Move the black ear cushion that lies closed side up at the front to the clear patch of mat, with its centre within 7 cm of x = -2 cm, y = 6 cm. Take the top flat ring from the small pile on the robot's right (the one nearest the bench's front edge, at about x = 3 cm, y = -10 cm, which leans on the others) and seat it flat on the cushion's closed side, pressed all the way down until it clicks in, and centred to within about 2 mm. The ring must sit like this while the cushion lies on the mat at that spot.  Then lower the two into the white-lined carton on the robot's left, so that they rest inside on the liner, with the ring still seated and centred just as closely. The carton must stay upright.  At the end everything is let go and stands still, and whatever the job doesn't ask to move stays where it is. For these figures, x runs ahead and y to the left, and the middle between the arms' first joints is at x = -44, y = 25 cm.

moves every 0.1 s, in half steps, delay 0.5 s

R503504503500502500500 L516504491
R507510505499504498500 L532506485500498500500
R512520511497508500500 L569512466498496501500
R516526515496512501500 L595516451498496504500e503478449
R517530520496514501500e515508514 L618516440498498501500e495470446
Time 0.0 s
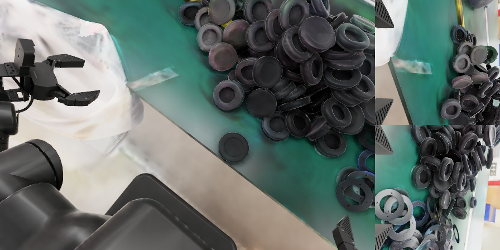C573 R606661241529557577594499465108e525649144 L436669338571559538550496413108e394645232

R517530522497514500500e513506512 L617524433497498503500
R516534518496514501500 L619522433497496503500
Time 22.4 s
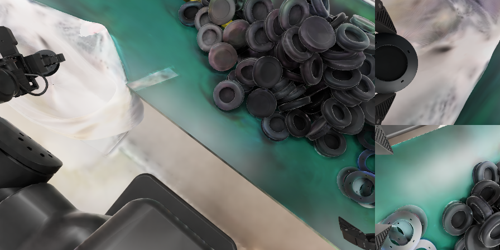C573 R609681246484590541593500536108e593589144 L377695366478580556593500537095e380567300

hold
hold
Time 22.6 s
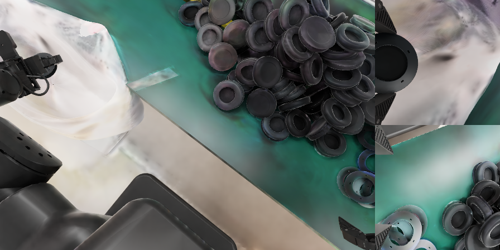C573 R609681246484590541593500536108e593589144 L373699366474580554590500543095e379571301

L500518500
L500532500
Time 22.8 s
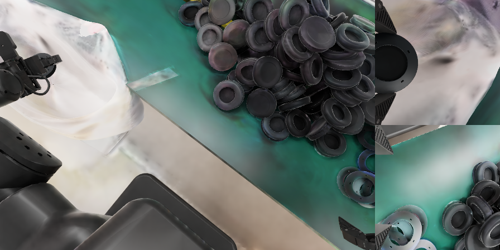C573 R609681246484590541593500536108e593589144 L372700367473580554590500544095e379573301

L497562500499496498490
L494582502
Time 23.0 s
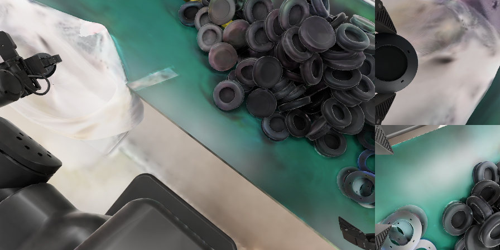C573 R609681246484590541593500536108e593589144 L372700367473580554590500544095e379573301

L496600501500494500490
L494602505501494502490
L494604505500494500490
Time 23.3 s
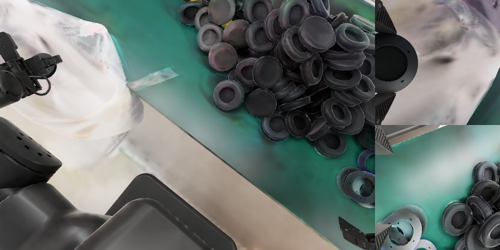C573 R609681246484590541593500536108e593589144 L372702367473580554590500544095e379575302

L492602507
L492596507501494502490
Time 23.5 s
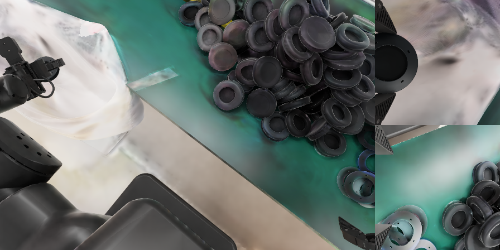C573 R609681246484590541593500536108e593589144 L372709367473580553589500545095e379581303

L491594505501494502490
L494568505
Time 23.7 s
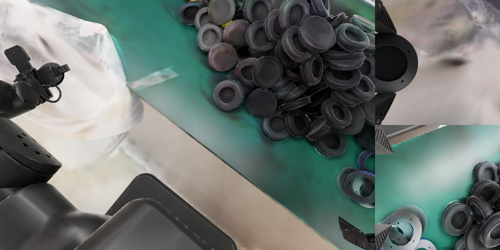C573 R609681246484590541593500536108e593589144 L372719367472580553588500547095e379592303

L494542508
L495516510
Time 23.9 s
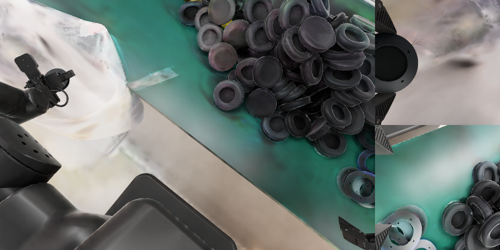C573 R609681246484590541593500536108e593589144 L372730367471580552587500549095e381602303

L501504504
hold
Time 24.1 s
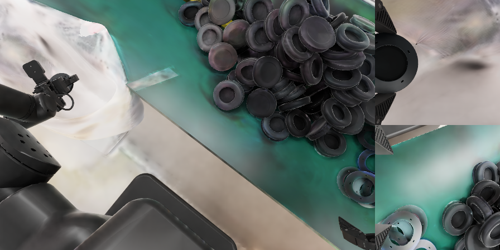C573 R609681246484590541593500536108e593589144 L371740367470580552586500550095e384612301

hold
hold
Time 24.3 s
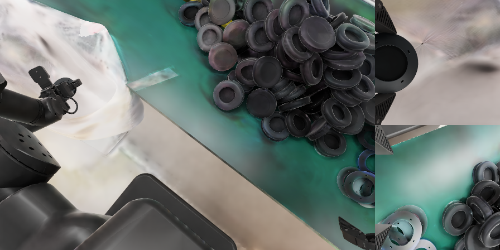C573 R609681246484590541593500536108e593589144 L370747367469580551586501551095e386619300

hold
hold
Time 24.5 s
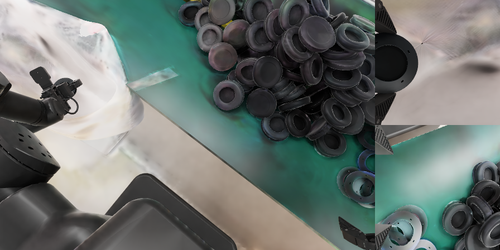C573 R609681246484590541593500536108e593589144 L370748368469580551586501551095e387621300

hold
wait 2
L500512500
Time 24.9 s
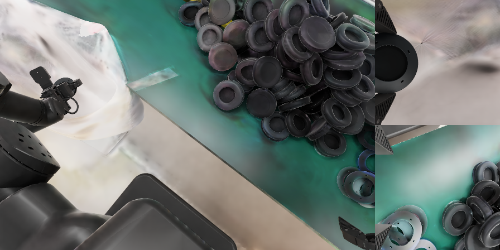C573 R609681246484590541593500536108e593589144 L370748368469580552586500551095e387621300

L500524500
L502542499
L502552499
L499544498
L497532500
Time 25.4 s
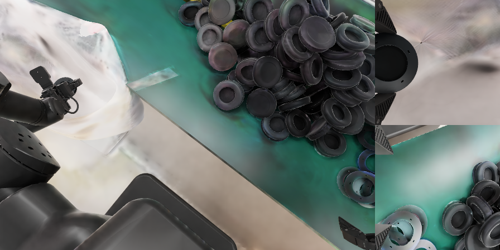C573 R609681246484590541593500536108e593589144 L370748368469580552586500551095e387622300

L497518503
L500514500
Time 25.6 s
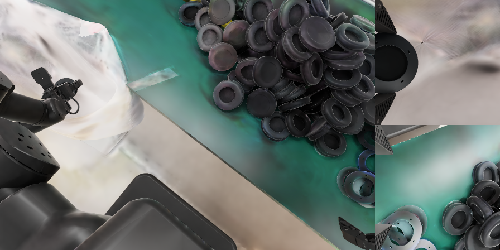C573 R609681246484590541593500536108e593589144 L370751368469580552586500551095e389625299

L500506500500498500514
L500502500500498500513
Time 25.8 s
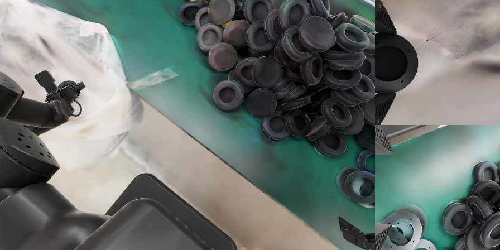C573 R609681246484590541593500536108e593589144 L371756368469580551586500551095e392630297

L503502500500500500512
L502502499500500500507
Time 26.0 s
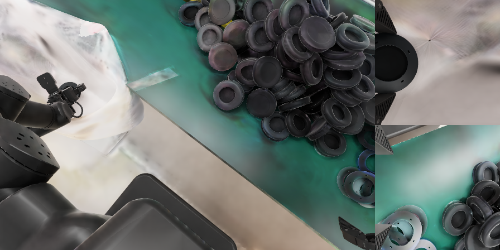C573 R609681246484590541593500536108e593589144 L370759368469580552586500551095e394633296

hold
hold
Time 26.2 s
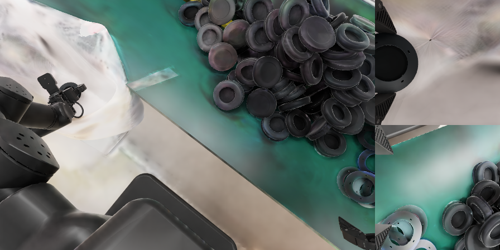C573 R609681246484590541593500536108e593589144 L370760368469580552586500551095e395634296

hold
hold
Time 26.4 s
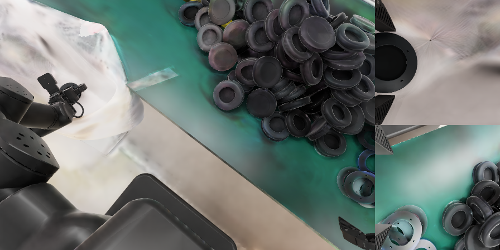C573 R609681246484590541593500536108e593589144 L370760368469580551586500552103e395634296

hold
hold
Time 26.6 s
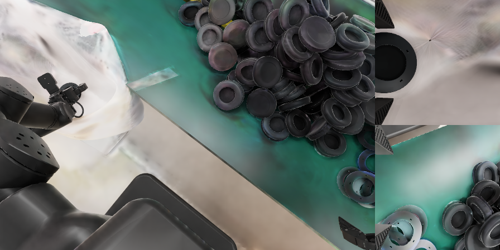C573 R609681246484590541593500536108e593589144 L370760368469580551586500552107e395634296

L502490499
L502480496
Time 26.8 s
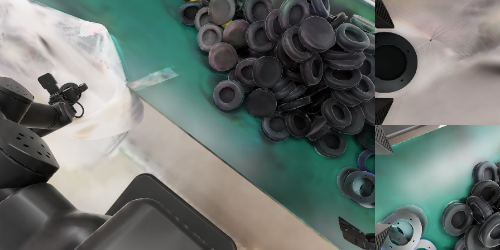C573 R609681246484590541593500536108e593589144 L370760368469580551586500552107e395634296

L503454492
L505434488
L511412485
L515398481
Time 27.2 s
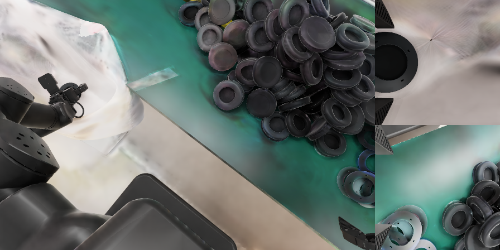C573 R609681246484590541593500536108e593589144 L370760368469580551586500552107e395634296

L517386483
L518382481
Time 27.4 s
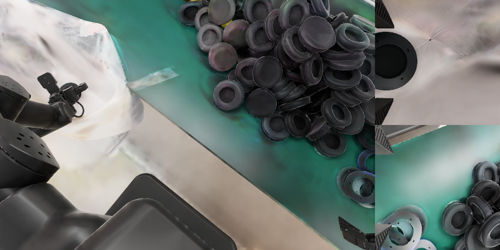C573 R609681246484590541593500536108e593589144 L371757368468580552585500552107e393631297

L517384483
L515390484
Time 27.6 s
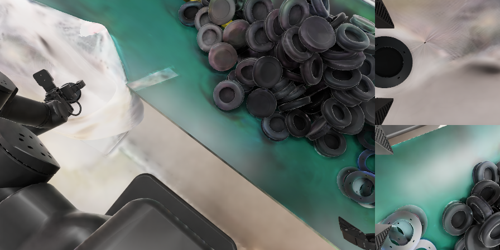C573 R609681246484590541593500536108e593589144 L371749367468579552585500552107e388622299

L512420487
L508446491
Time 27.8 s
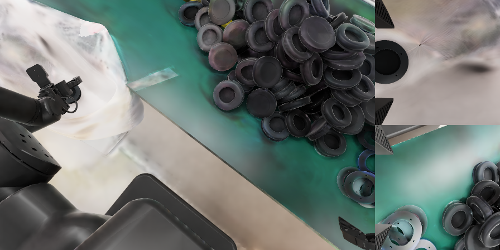C573 R609681246484590541593500536108e593589144 L372738366468579552585500552107e383611301

L503476492
L499490498
